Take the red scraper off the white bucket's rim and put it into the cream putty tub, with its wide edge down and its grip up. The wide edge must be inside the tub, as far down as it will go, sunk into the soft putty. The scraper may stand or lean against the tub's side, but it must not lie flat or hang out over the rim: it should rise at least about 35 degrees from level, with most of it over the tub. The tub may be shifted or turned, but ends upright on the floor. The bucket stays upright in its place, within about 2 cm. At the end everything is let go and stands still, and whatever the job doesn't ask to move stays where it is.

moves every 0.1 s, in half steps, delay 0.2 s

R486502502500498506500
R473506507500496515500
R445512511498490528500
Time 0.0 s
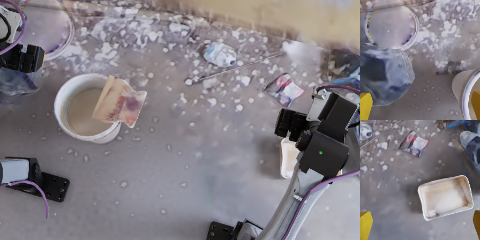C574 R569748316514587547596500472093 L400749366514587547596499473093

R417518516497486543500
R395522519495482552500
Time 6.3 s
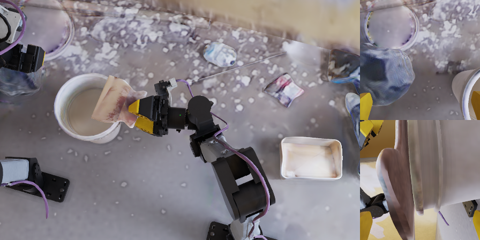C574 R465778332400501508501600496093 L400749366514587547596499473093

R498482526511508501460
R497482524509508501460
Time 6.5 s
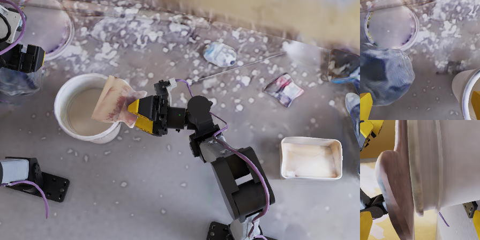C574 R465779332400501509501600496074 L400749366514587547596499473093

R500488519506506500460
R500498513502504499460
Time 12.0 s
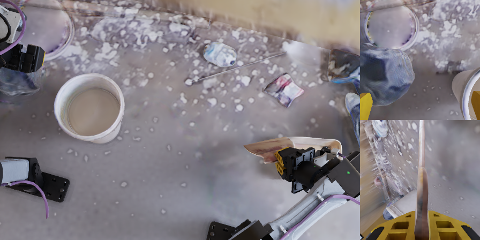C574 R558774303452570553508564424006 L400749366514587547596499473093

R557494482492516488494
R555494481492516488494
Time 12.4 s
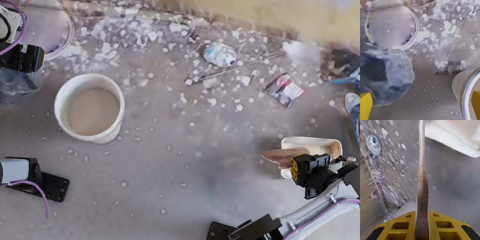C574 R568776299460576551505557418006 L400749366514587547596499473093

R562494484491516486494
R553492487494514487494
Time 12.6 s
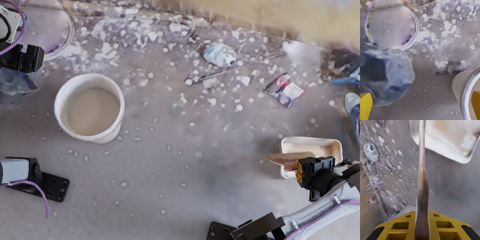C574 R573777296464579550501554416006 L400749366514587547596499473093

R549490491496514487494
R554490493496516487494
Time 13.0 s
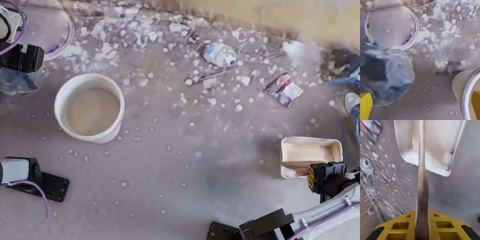C574 R579778293468583546499548412006 L400749366514587547596499473093

R542488501500514485494
R543486503502514487494
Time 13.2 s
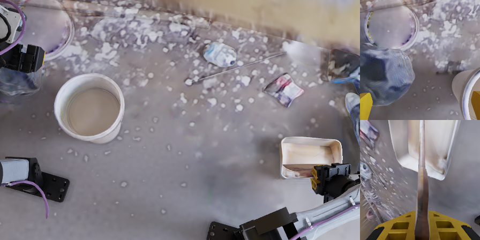C574 R581779292469584544498546411006 L400749366514587547596499473093

R544486505502514487494
R544488505502514487494
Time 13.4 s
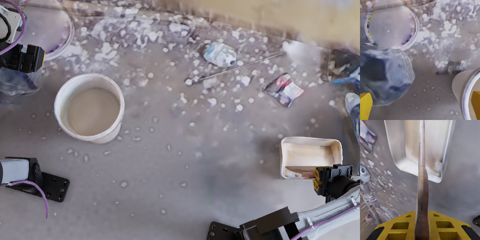C574 R582779292471585543498545410006 L400749366514587547596499473093

R542488506502514487494
R538486507504512486494
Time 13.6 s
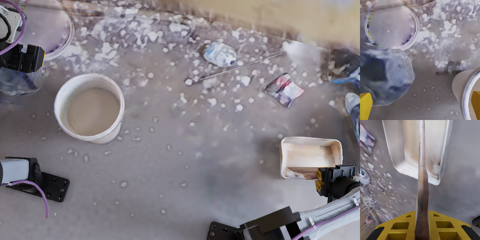C574 R584779291472586543497543410006 L400749366514587547596499473093

R532484509505510488494
R528482510507510487494
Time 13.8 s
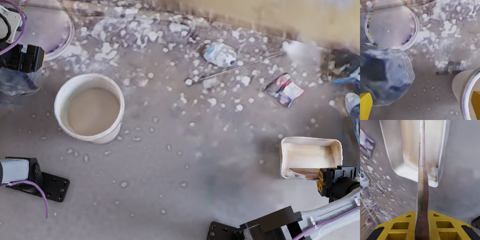C574 R585780291473587542496543410006 L400749366514587547596499473093

R526482510507510487494
R526482510507510489494
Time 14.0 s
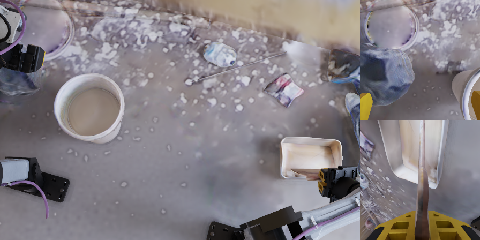C574 R585780291473587542496542410006 L400749366514587547596499473093

R526482510507508489494
R522484510505508490494
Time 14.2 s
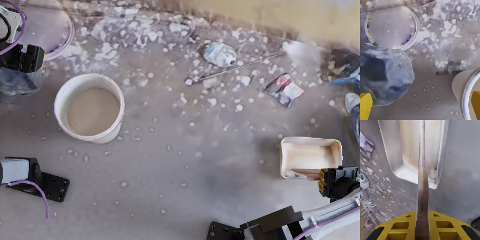C574 R586780291474587542495542410006 L400749366514587547596499473093

R513488508506504492494
R504492505505502496494
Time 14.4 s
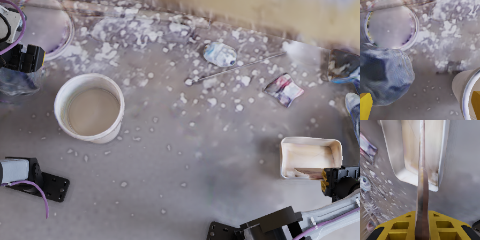C574 R588778291477587543495543410006 L400749366514587547596499473093

R499492504
R497492503
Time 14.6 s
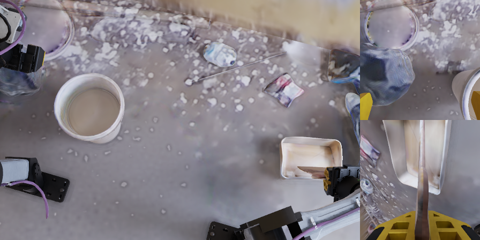C574 R589778292479587544494544410006 L400749366514587547596499473093

R497492503
R497494503
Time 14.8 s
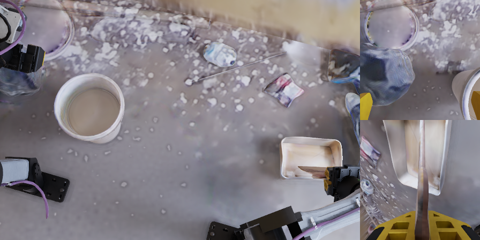C574 R589778292479587544494544410006 L400749366514587547596499473093

R499494503
R499496503
hold
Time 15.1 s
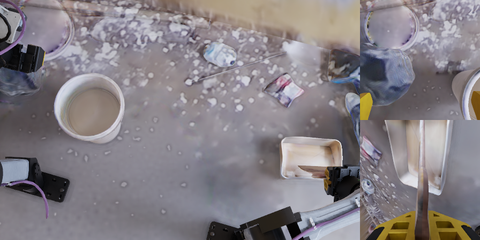C574 R589778292479587545494545411006 L400749366514587547596499473093

hold
hold
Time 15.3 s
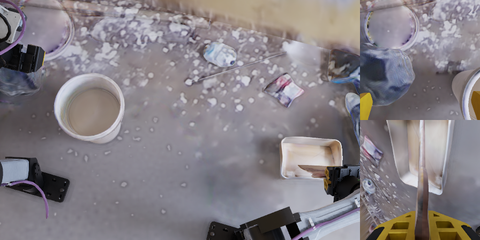C574 R589778292479587545494545411006 L400749366514587547596499473093

R497508505
R497516511498498501494
R493538519498496501494
R490560522
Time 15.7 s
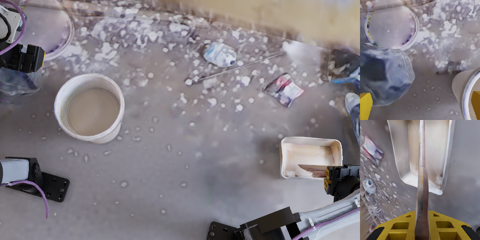C574 R589778292480587546495546411006 L400749366514587547596499473093

R486586517497496505494
R492592509
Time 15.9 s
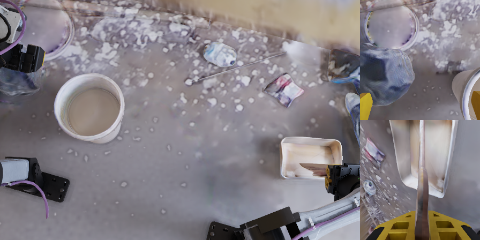C574 R589780294480587546496546411006 L400749366514587547596499473093

R500570506
R502564506
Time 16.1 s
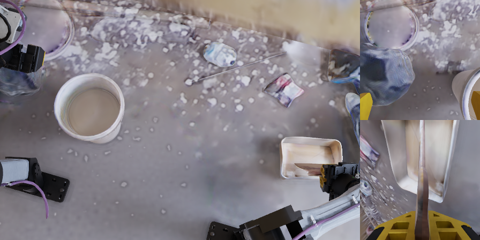C574 R588787294478587545496545411006 L400749366514587547596499473093

R502560506
R495566504
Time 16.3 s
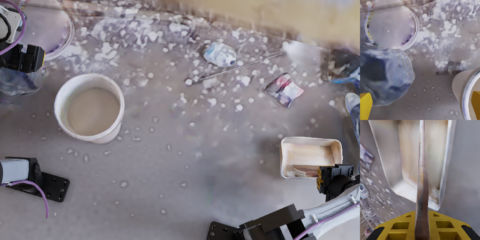C574 R588790295480587546496546411006 L400749366514587547596499473093

R497558503
R497554503
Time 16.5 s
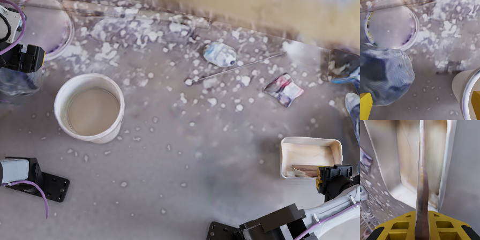C574 R588793295479586546496546411006 L400749366514587547596499473093

R499552503
R499552503
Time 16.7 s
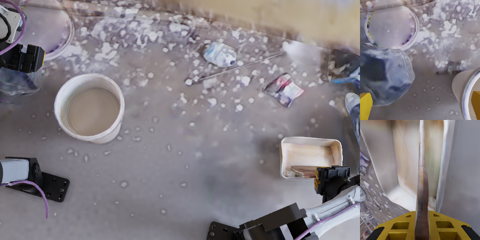C574 R588795295479586546496547412006 L400749366514587547596499473093

R500552500494498502494
R500552500494498502494
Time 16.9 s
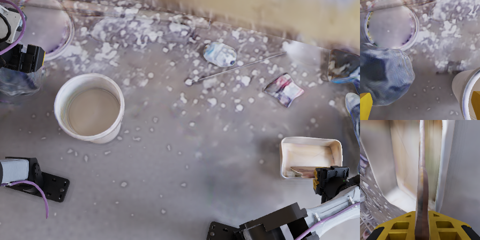C574 R587797295479586547496547412006 L400749366514587547596499473093

R502552499494498502495
R502548499494498502495
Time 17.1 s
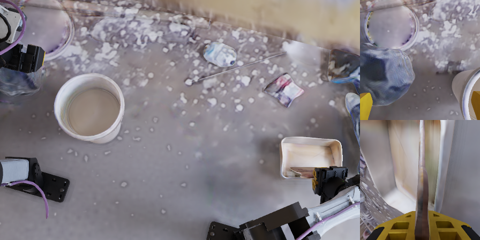C574 R587798295479586547496547412006 L400749366514587547596499473093

R504542499494498500495
R503538497494498500494
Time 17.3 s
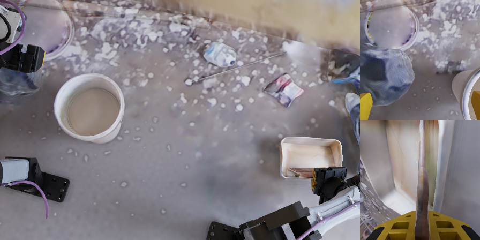C574 R587800295478585547495548412006 L400749366514587547596499473093

R503536497494498500495
R503536497492498501495
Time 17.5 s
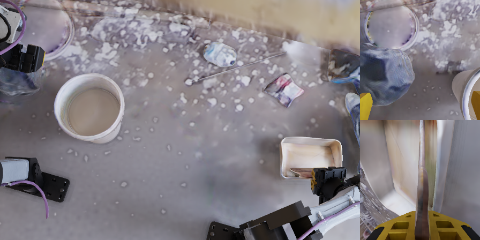C574 R587800295478585548495548412006 L400749366514587547596499473093

R503534497492498501494
R505530496493498498495
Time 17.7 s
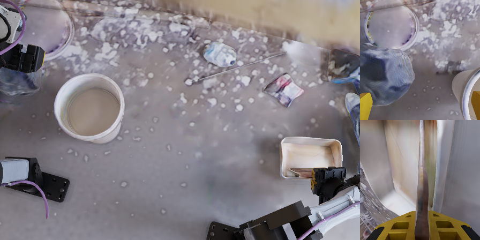C574 R587800295478585548495548412006 L400749366514587547596499473093

R505518494495500497494
R505516494495500497494
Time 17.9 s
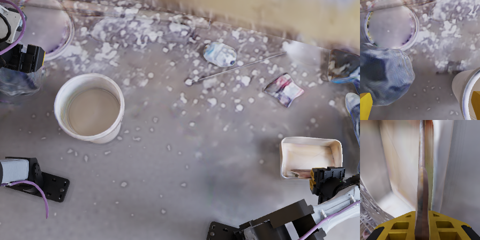C574 R587802296476585547495547412006 L400749366514587547596499473093

R505516494494500495494
R505516494494500495494
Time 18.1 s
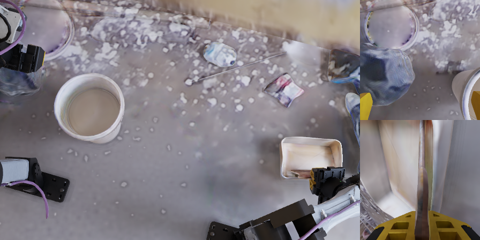C574 R587802296477585547495547412006 L400749366514587547596499473093

R505516494494500495494
R505516496495500497494
R505514496
R505514496
R505516496495500497494
R505514496495500497494
R505516496495500497494
R505516496495500497540
R505516494495500497540
R501512496494500500537
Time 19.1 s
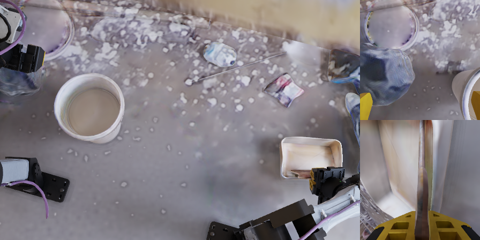C574 R587803296478586547496547412018 L400749366514587547596499473093

R489504493495500504512
R486500494495500506506
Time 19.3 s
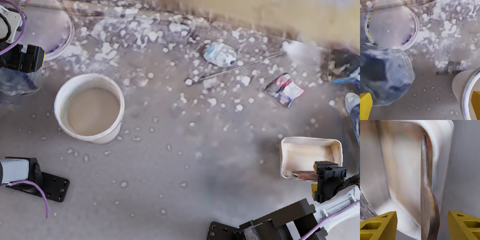C574 R589804296481586546497547412050 L400749366514587547596499473093

R486498494498500507500
R486498496498500507500
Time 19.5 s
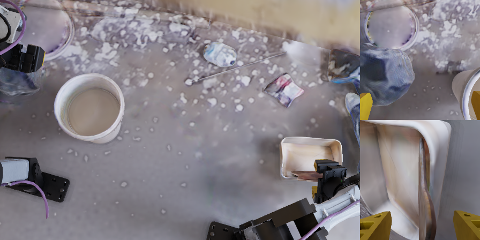C574 R589805296481587546498546411055 L400749366514587547596499473093

R486498496498500507500
R489488491498500507500
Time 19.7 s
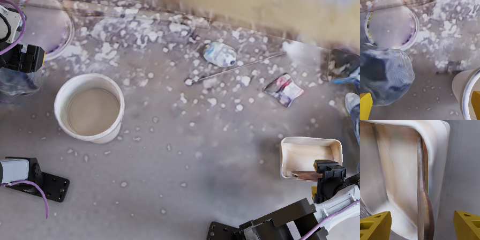C574 R589805295481587545497546411055 L400749366514587547596499473093

R493478485
R502452479
R512426473
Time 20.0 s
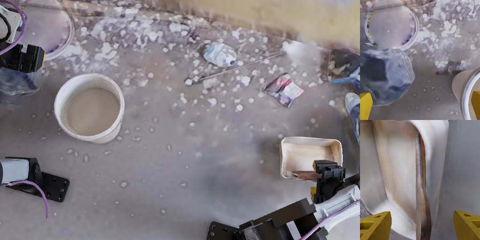C574 R588805295478587544496545411055 L400749366514587547596499473093

R521396472
R512382473503496495500
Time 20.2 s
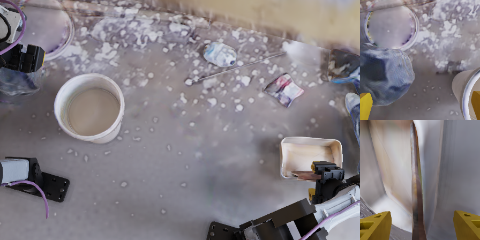C574 R588801293477587544494544410055 L400749366514587547596499473093

R502370474
R493364473
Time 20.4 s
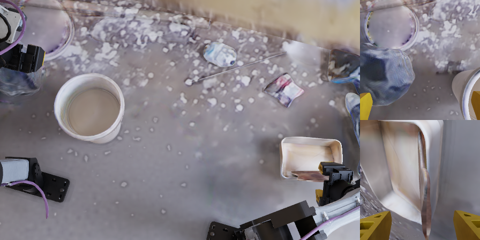C574 R591793292479587545494545411055 L400749366514587547596499473093

R486400477
R481442481
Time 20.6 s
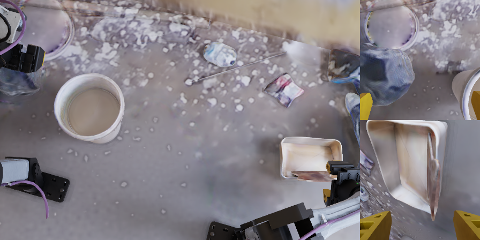C574 R593784291480587545496545411055 L400749366514587547596499473093

R476476484500496506500
R486482490
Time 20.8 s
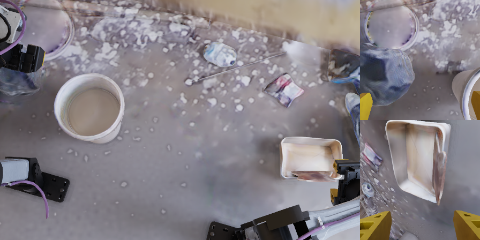C574 R592778290479587545496545411055 L400749366514587547596499473093

R495484491
R500484494
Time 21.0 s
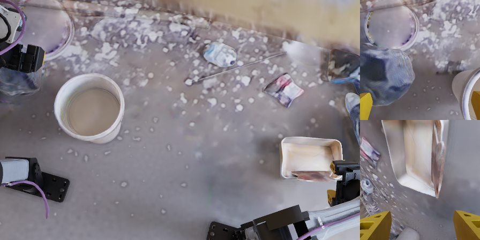C574 R591778290477587544495545411055 L400749366514587547596499473093

R503484495
R502486499
